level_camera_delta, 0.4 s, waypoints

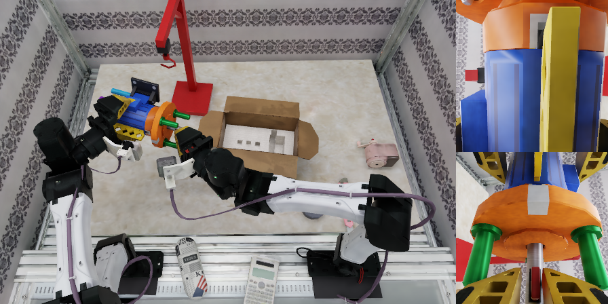R -127 637 406, -65 6 76, 7 -99 14, 14. L -249 627 455, 61 14 78, -6 99 -13, 86. Camera 956, -2 87 49, 100 2 0

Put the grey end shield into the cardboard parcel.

R519498468500499500510 L494498504501495501460
